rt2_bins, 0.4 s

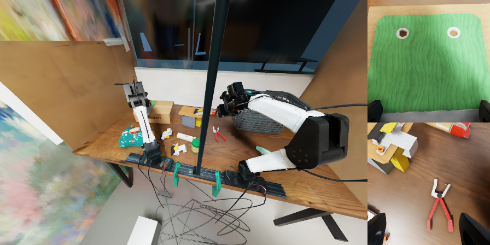R 304 -106 243, 63 24 -74, 35 -94 -1, 70. L 468 550 132, 66 8 -75, 10 -99 -2, 91. Camera -296 9 621, 76 17 -63, 22 -98 0

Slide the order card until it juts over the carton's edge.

0 128 128 128 128 128 128 94 126 124 163 122 123 136 42
